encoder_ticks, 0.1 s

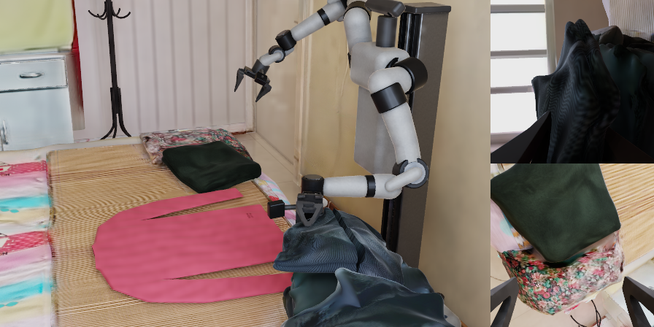R joints -76 114 -91 -113 -1 -1 -31, 270 -490 306, 46 -10 -88, 86 -19 47, 89. L joints 12 29 -8 -115 -75 77 -10, 436 445 215, 46 88 -9, -5 -7 -100, 33. Camera 1014 1651 910, -30 -88 -36, -95 33 0
1182,3346,1015,760,2037,2038,1698,89,2183,2377,1958,740,1192,2925,1929,33

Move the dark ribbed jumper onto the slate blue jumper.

1182,3346,1015,760,2037,2038,1698,89,2122,2481,1927,699,1145,2992,1814,0
